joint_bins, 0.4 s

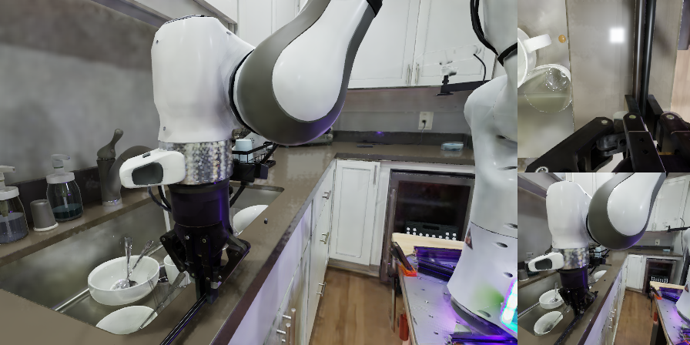R joints 8 11 22 -137 -9 146 -51, 427 252 28, -1 -1 -100, -100 1 1, 12. Camera 239 534 278, 35 -91 -23, -93 -36 0

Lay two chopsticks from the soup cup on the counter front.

129 132 127 127 123 133 132 0
